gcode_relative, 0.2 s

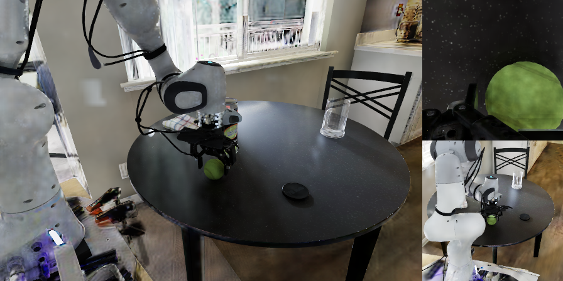R 461 -63 28, 0 0 -100, -37 93 0, 88. Camera 10 -572 490, 59 67 -46, 74 -67 -4

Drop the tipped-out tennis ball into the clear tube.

G91 G1 X0.2 Y0.1 Z-0.8
